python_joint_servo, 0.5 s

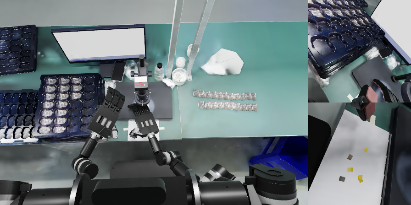R joints 114 -107 -128 -27 45 -31 -23, 419 46 39, 22 94 -28, 75 -35 -57, 117, tips -36 85 167, 68 209 226, 65 237 201, 66 256 168. L joints 94 104 107 107 149 21 73, 425 166 262, 23 -68 -70, -96 -29 -4, 118, tips -31 -92 165, 54 -217 211, 51 -244 186, 49 -262 153. Camera 60 -48 1466, 34 -2 -94, -4 -100 1
right.servo_j([1.982, -1.870, -2.240, -0.478, 0.791, -0.539, -0.394])
right.gripper.move(0.117)
right.move_thumb(-0.036, 0.085, 0.167)
right.move_index(0.068, 0.209, 0.226)
right.move_middle(0.065, 0.237, 0.201)
right.move_ring(0.066, 0.256, 0.168)
left.servo_j([1.647, 1.807, 1.859, 1.862, 2.598, 0.371, 1.276])
left.gripper.move(0.118)
left.move_thumb(-0.031, -0.092, 0.165)
left.move_index(0.054, -0.217, 0.211)
left.move_middle(0.051, -0.244, 0.186)
left.move_ring(0.049, -0.262, 0.153)

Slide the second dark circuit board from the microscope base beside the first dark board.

right.servo_j([1.982, -1.906, -2.198, -0.427, 0.802, -0.600, -0.430])
right.move_index(0.067, 0.209, 0.226)
right.move_ring(0.066, 0.256, 0.169)
left.gripper.move(0.117)
